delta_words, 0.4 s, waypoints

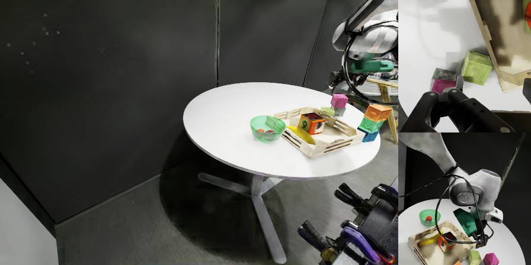R 638 370 841, 2 98 18, -100 1 8, 76. Camera 542, -2 56 83, 100 4 0

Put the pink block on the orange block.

R right 68 down 5 away 67 tipnear 2 cw 5 tipleft 1 open 1
